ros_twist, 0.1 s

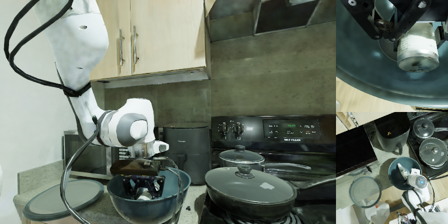R 468 -13 66, 10 1 -100, 22 -98 1, 54. Camera 0 -291 359, 93 38 2, 38 -93 -3

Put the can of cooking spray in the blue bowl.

twist: {linear: {x: 0.001, y: -0.001, z: 0.003}, angular: {x: -0.02, y: -0.03, z: -0.03}}
gripper: {position: 0.014}
